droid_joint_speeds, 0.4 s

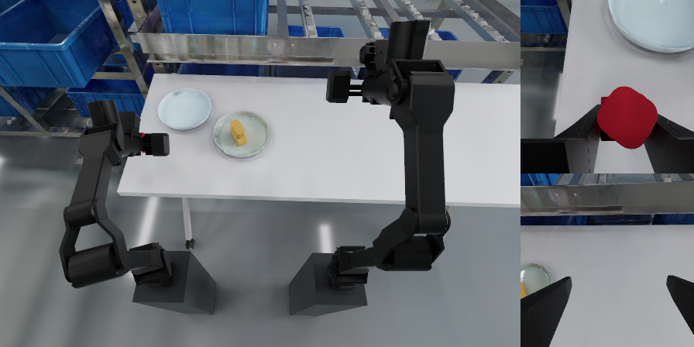R joints 1 81 108 -67 -1 0, 355 -245 279, 76 3 -65, 3 -100 -1, 86. L joints 17 76 59 -36 11 13, 342 322 55, 62 -1 -79, 0 -100 2, 26. Camera -132 -14 718, 50 -1 -87, 1 -100 2

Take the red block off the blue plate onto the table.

[0.00, 0.00, 0.00, 0.00, 0.00, 0.00, 0.00, 0.01, -0.05, -0.05, 0.01, 0.00, -0.01, 0.84]
